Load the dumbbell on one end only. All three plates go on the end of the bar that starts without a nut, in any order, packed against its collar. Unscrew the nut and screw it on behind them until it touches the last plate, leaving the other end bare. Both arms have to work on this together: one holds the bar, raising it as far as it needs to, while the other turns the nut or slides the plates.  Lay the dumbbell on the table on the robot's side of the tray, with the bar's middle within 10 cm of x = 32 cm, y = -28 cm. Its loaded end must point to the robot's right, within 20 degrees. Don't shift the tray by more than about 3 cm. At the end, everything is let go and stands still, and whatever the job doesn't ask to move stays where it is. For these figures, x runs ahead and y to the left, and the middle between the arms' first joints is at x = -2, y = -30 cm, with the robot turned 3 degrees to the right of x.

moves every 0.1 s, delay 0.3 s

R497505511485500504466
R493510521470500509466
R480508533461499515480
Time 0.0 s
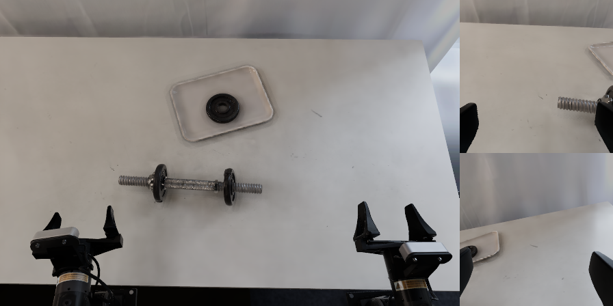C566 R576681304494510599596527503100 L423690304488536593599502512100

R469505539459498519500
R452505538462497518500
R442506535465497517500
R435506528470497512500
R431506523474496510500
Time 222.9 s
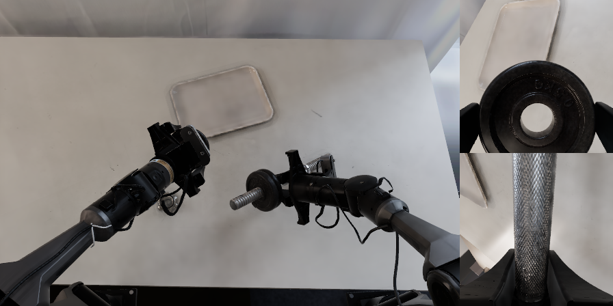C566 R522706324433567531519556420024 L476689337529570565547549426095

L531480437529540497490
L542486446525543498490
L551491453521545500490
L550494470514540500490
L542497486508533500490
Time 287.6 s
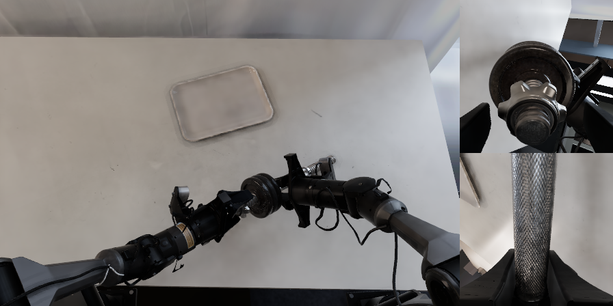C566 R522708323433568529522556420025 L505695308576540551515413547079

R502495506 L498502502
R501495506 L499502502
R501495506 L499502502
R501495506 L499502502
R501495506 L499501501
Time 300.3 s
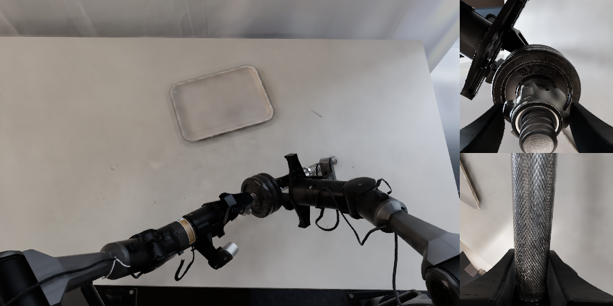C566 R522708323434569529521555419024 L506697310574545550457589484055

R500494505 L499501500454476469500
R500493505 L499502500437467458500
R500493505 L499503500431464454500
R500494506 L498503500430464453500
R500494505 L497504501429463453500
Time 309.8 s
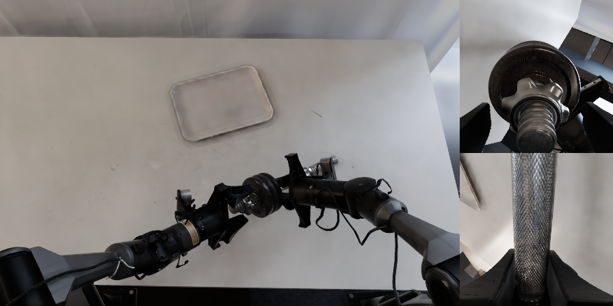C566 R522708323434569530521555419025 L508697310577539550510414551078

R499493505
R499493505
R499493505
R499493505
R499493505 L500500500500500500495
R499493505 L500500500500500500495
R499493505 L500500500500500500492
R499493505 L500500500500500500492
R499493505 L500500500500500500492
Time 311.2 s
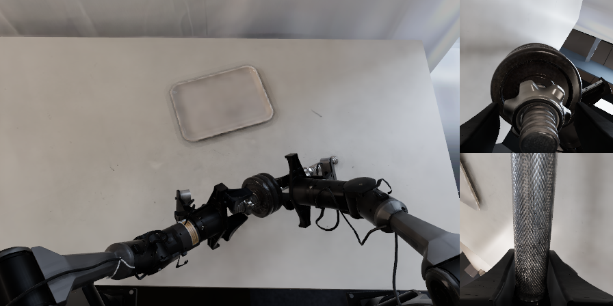C566 R522708323434569530521555419025 L507698310577540550511415551060

R499493505 L500500500500500500492
R499493505 L500500500500500500495
R499493505 L500500500500500500495
R499493505 L501500501519510512506
R499493505 L501501502538520525500
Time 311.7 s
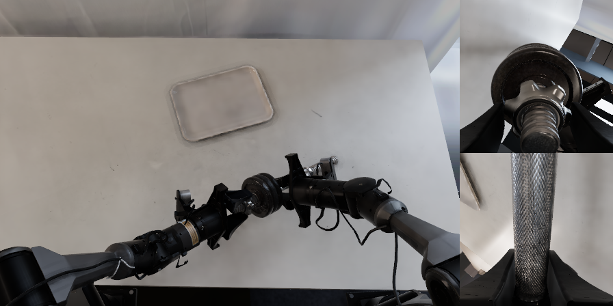C566 R522708323434569530521555419025 L507698310577540550511415551055

R499493505 L501500502558530538500
R499493504 L501500502569535545500
R498493504 L501499501575538549500
R498493504 L501499501576539550500
R498493504 L502498501571536546500
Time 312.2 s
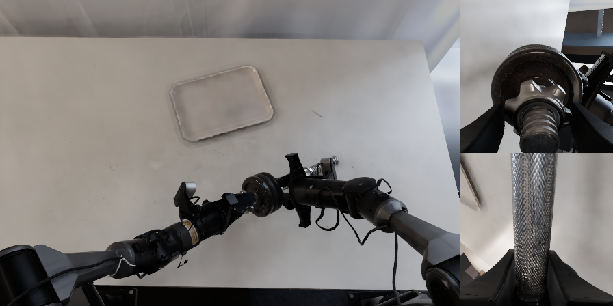C566 R523708323434569530520555419025 L507698311578540549548412496055

R498493504 L503498501566534542500
R498493503 L504498501568535543500
R498493503 L504497500571537546500
R498493503 L504497499575539548500
R498493503 L503497499576539549500
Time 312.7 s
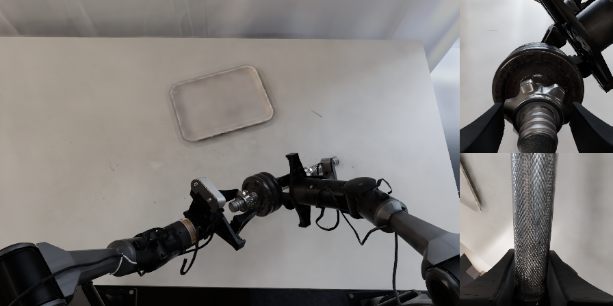C566 R523708323434569530520555419025 L507699312577543548553501415055

R498493504 L503497500576539550500
R498493504 L503497499576539550500
R498493504 L503497499551527534500
R498492504 L503498498526515518500
R498492504 L503498498507505505500
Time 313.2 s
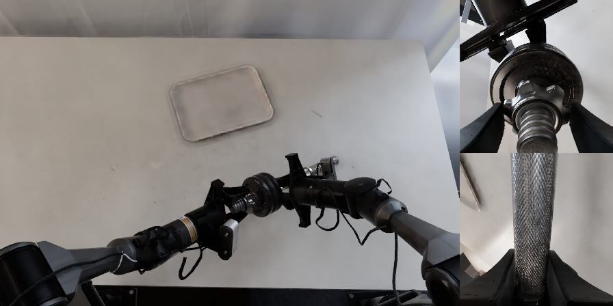C566 R523708323434569530521555419025 L507698312575543550474589462055

R499493504 L502498498
R499492504 L502498498
R498492504 L502498498
R498492504 L502499499
R499493504 L502499499
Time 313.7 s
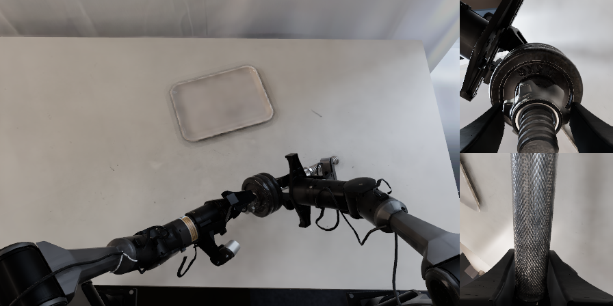C566 R523708323434569530521555419025 L507698312575543551457589487055

R499493504 L502499499
R498492504 L502498499
R498492504 L501499499
R498492504 L501499499
R498492504 L501498500
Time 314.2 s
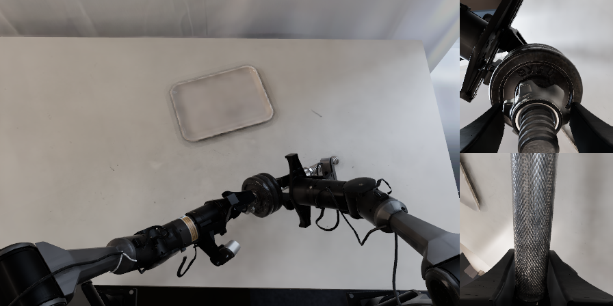C566 R523708323434569530521555420025 L508698312575544550457589487055

R498492504 L501499499
R498492505 L501499499
R499492505
R498492504 L501500500501501500524
R498492504 L501500499501501500524
R498492504 L500500500478488485515
R498492505 L499500502454476470500
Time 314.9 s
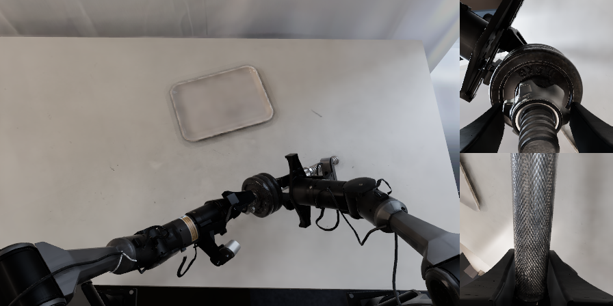C566 R523708323434569530521555419025 L508698311575544550457589487064

R498492504 L498500503436467458500
R498492504 L497501504430463454500
R498492504 L497501504429463453500
R498492505 L496503503428463454500
R498492504 L495505503427463454500
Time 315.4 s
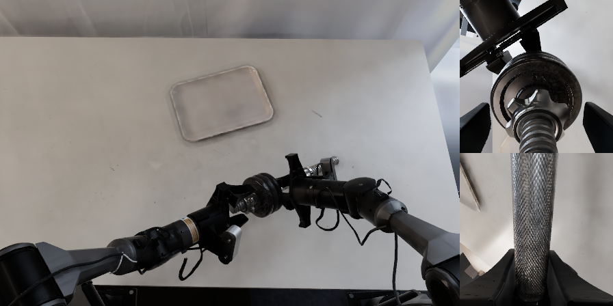C566 R523708323434569530521555419025 L509697311577543547500574432079

R498492504 L495506502426463454500
R498492504 L495505502427462454500
R498492504 L496505502427462454500
R498492504 L495505503427462454500
R498492504 L495505503427463454500
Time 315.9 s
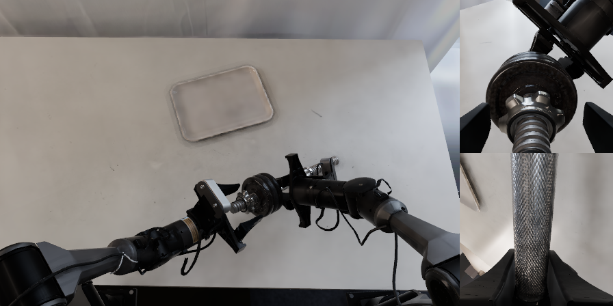C566 R523708323434569530521555419025 L509697311579540546559469426079

R498492504 L495505503427463454500
R498492504 L495505502428463455500
R498492504 L495505502451475470500
R498492504 L495505503474486485500
R498492504 L496503503491494496500
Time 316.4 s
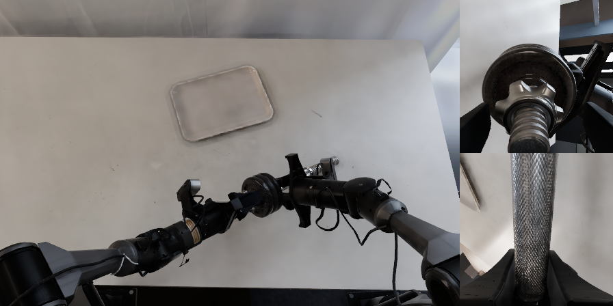C566 R523708323434569530521555419025 L509698311579538549528408527079

R498492505 L496503503498497500500
R498492504 L496503503
R498492504 L496503503
R498492504 L496503502
R499492504 L497503502
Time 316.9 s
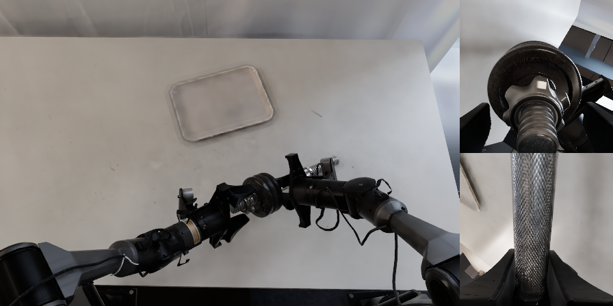C566 R523708323434569530521555419025 L509698311578538549511414550079

R498492505 L497502501
R498492504 L498502501
R498492504 L498502500
R498492504 L499502500
R498492504
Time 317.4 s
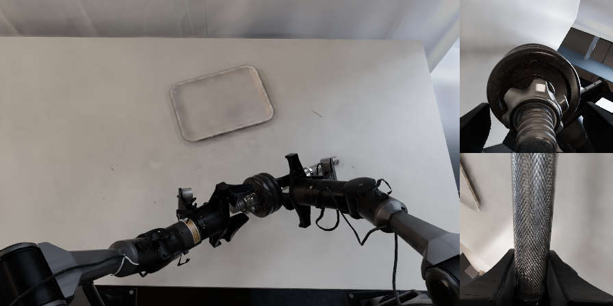C566 R523708323434569530521555419025 L508698311577538550511414549079

R498492504
R498492504
R498492504 L500500500500500500495
R498492504 L500500500500500500495
R498492504 L500500500500500500492
R498492504 L500500500500500500492
R498492504 L500500500500500500492
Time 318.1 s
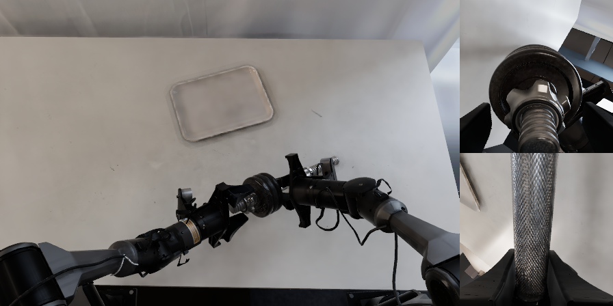C566 R523708323434569530521555419025 L508698311577539550511414549075

R498492504 L500500500500500500492
R498492505 L500501500500500500492
R498492504 L500500500500500500492
R498492504 L500500500500500500492
R498492504 L500500500500500500492
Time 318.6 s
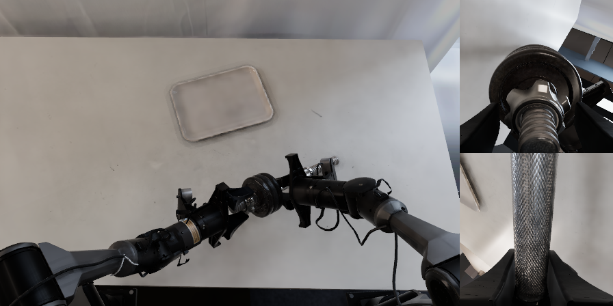C566 R523708323434569530521555419025 L508698311577539550511414549060

R499492504 L500500500500500500492
R498492504 L500500500500500500495
R498492504 L500500500500500500495
R498492504 L501500501519510512506
R498492504 L502500502538520525500
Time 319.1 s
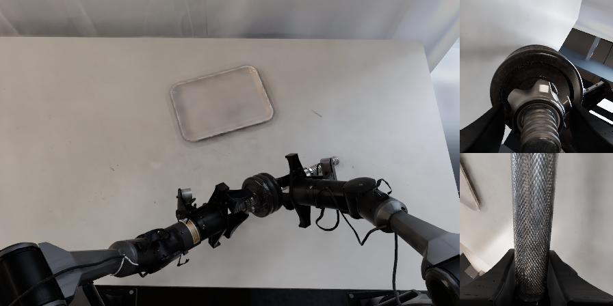C566 R523708323434569530521555419025 L508699311577539550511414550054

R498492504 L502500502559530538500
R498492504 L502500502570535545500
R498492504 L502499501575537548500
R498492504 L501498500576538549500
R497492503 L502498501571536546500
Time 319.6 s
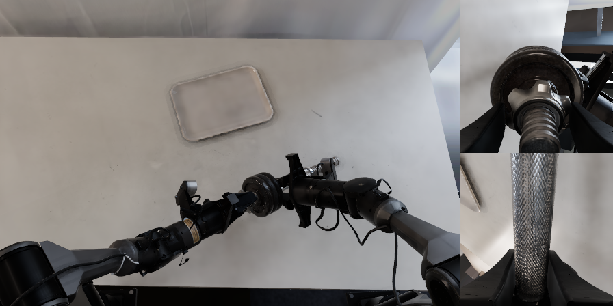C566 R523709323434569530520555419025 L508699312578540548548413494054

R497492503 L504498501567534542500
R498492504 L504498501568534543500
R498492504 L504497500572536545500
R497492503 L503497500575538548500
R498492503 L503497500576539549500
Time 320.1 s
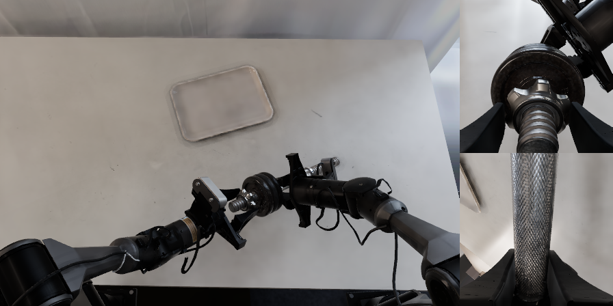C566 R523708323434569530520555419025 L508699312577542548552502414054

R498492504 L503497500576539549500
R498492504 L503498499576539549500
R498492504 L503498499551526533500
R498492504 L503498499527514518500
R498492504 L502499499508505506500
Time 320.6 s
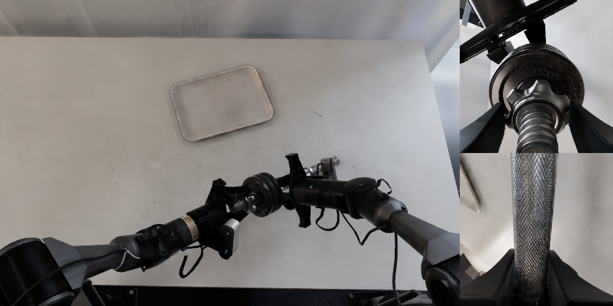C566 R523708323434569530521555419025 L508699313576543549474589463054

R498492504 L502499499
R498492504 L502499499
R498492504 L502499499
R498492504 L502499499
R498492504 L502499499
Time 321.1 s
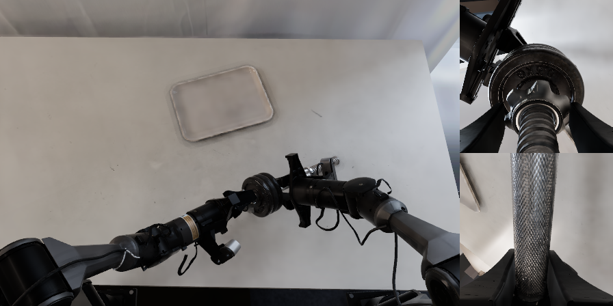C566 R523709323434569530521555419025 L508699313575543550457589489054

R498492504 L502499499
R498492504 L501499499
R498492504 L501499499
R497492504
R497492504
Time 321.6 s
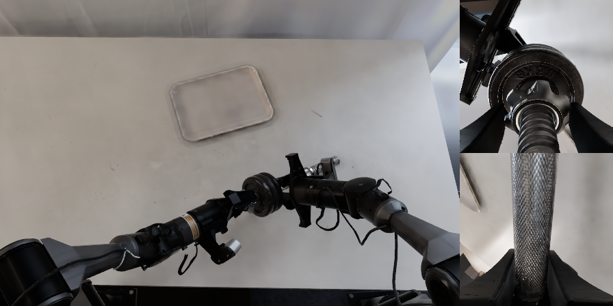C566 R523709323434569530521555419025 L508699313575543550456589489054

R498492504
R498492504
R497492504
R497492503
R498492503 L501500499500500499525
R498492504 L500500499500500499525
R498492504 L500500500477488484515
R497492504 L499500501454476470500
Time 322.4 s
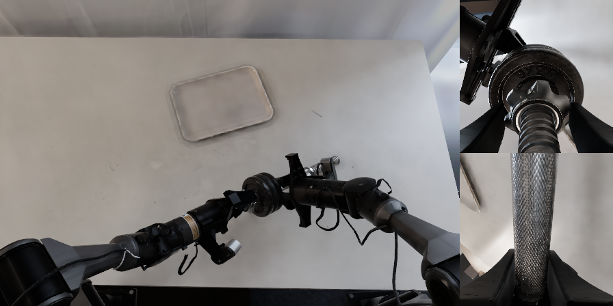C566 R523709323434569530521555419025 L509699312576543549456589489064

R498492504 L499501501436467458500
R498492503 L498501502430464454500
R497492504 L497502502428463453500
R498492504 L497503502427463453500
R498492503 L497503502427463453500
